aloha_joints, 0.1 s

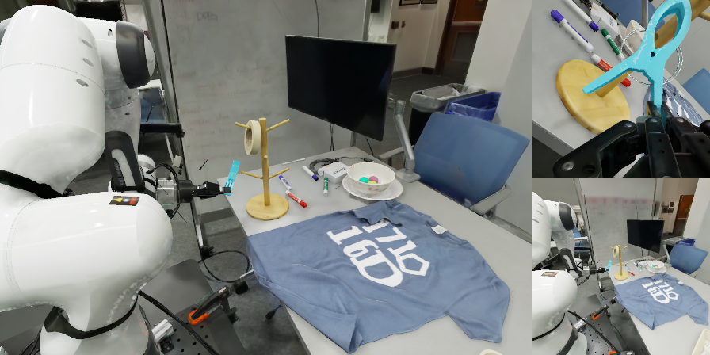R joints 67 45 7 -114 -90 99 -67, 383 449 128, 95 -24 -21, -2 -72 70, 6. Camera 89 -321 637, 44 75 -50, 84 -53 -5
[1.177, 0.789, 0.122, -1.991, -1.579, 1.720, -1.173, 0.06]

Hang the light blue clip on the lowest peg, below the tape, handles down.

[1.155, 0.818, 0.094, -1.973, -1.630, 1.755, -1.163, 0.00]
